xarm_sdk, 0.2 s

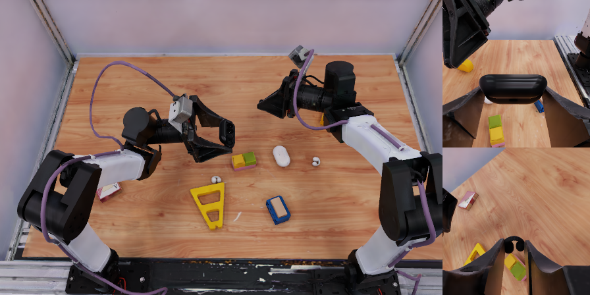R 398 -82 214, 40 90 -20, 80 -45 -39, 26. L 284 11 235, 0 -99 13, -100 0 1, 68. Camera -160 -5 943, 50 3 -86, 2 -100 -3
right.set_servo_cartesian([397.8, -81.5, 213.8, -117.0, -63.8, 0.6])
right.set_gripper_position(237)
left.set_servo_cartesian([284.1, 11.5, 235.1, 5.8, -82.3, 84.2])
left.set_gripper_position(633)

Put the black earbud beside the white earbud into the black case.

right.set_servo_cartesian([324.9, -49.4, 276.6, -84.1, -76.9, -15.1])
right.set_gripper_position(0)
left.set_servo_cartesian([284.1, 11.5, 234.8, 6.0, -82.3, 84.1])
left.set_gripper_position(254)
